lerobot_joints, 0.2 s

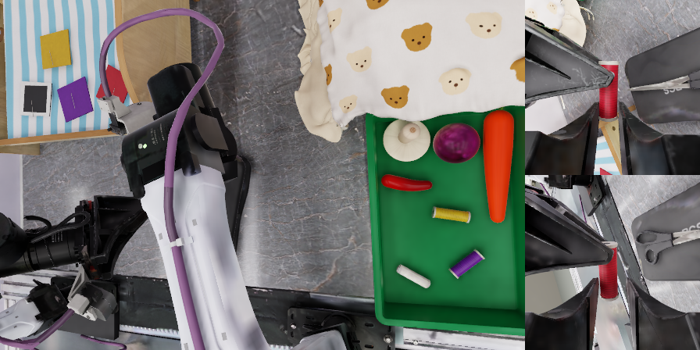R joints 22 107 98 -79 -58 -20, 244 -57 226, -31 79 -52, 52 -32 -79, 30. L joints -48 80 68 -29 25 75, 242 -22 230, 14 -79 -59, -66 37 -65, 19. Camera 301 -349 675, -1 29 -96, 1 -96 -29
{"right_j1.pos": 21.7, "right_j2.pos": 107.0, "right_j3.pos": 97.6, "right_j4.pos": -78.9, "right_j5.pos": -58.1, "right_j6.pos": -19.8, "right_grip.pos": 35, "left_j1.pos": -48.2, "left_j2.pos": 80.1, "left_j3.pos": 67.8, "left_j4.pos": -29.0, "left_j5.pos": 24.5, "left_j6.pos": 75.1, "left_grip.pos": 22}

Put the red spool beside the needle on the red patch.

{"right_j1.pos": 21.1, "right_j2.pos": 106.8, "right_j3.pos": 98.4, "right_j4.pos": -81.0, "right_j5.pos": -57.9, "right_j6.pos": -21.5, "right_grip.pos": 34, "left_j1.pos": -48.3, "left_j2.pos": 79.9, "left_j3.pos": 67.7, "left_j4.pos": -28.8, "left_j5.pos": 23.5, "left_j6.pos": 74.8, "left_grip.pos": 7}
